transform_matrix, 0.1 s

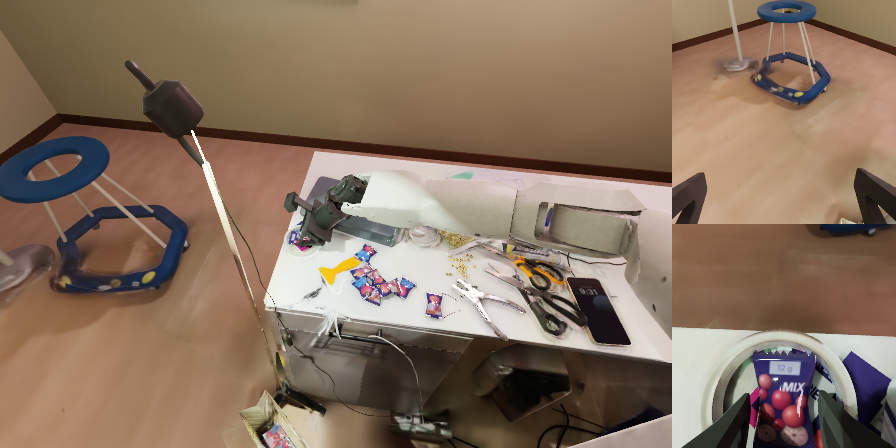R 666 -286 27, 44 42 -79, 68 -73 0, 42. L 440 249 87, 93 0 -36, -1 -100 -2, 89. Base. Head -40 48. Camera 185 8 697, 51 -43 -74, -64 -76 0
right matrix: 0.581 0.684 0.442 0.666 0.541 -0.729 0.419 -0.286 0.609 -0.004 -0.793 0.027; gripper: 0.042
left matrix: 0.363 -0.013 0.932 0.440 -0.024 -1.000 -0.005 0.249 0.932 -0.020 -0.363 0.087; gripper: 0.089
base: 0.000 0.000 0.000
head: -0.703 0.840

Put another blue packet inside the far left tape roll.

right matrix: 0.583 0.684 0.438 0.666 0.542 -0.729 0.417 -0.285 0.605 -0.005 -0.796 0.028; gripper: 0.041
